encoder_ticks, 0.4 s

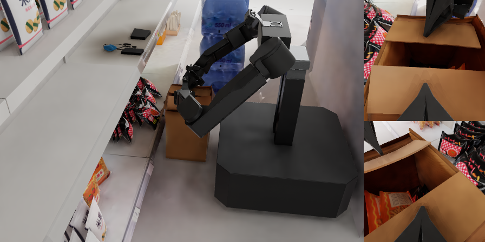R joints -25 59 58 -91 -47 24 10, 385 -236 330, 43 67 -61, 83 -55 -1, 0. L joints 48 -19 -83 83 47 -19 -25, 378 -107 350, 8 -79 -60, -100 -9 -1, 0. Camera 155 1563 1371, 12 -82 -56, -99 -14 0
1763,2719,2709,1017,1516,2323,2157,0,2596,1835,1107,2998,2579,1833,1760,0

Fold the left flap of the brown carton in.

1763,2719,2709,1017,1516,2323,2157,0,2587,1847,1098,2965,2570,1825,1778,0
